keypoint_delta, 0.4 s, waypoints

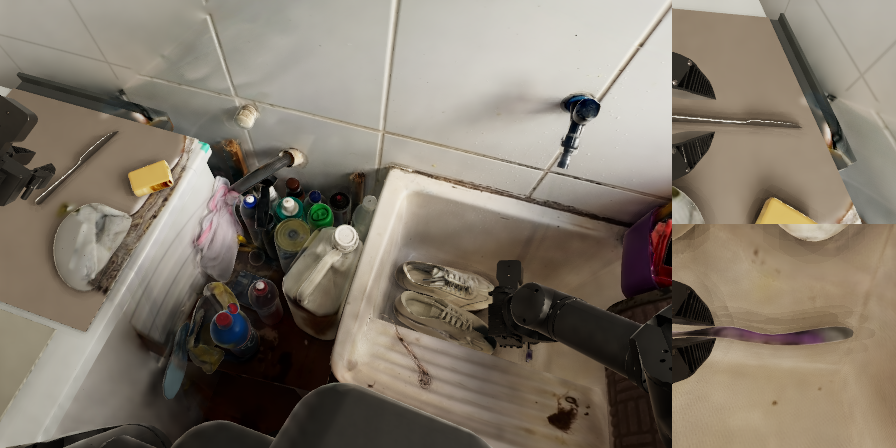R 432 997 214, 51 86 -2, 85 -50 -16, 9. L -520 613 428, -14 74 65, 76 50 -41, 28. Camera 751, 0 89 45, 100 0 0

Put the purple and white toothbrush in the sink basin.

R504508500508495498492505502 L499500500504501498498497502
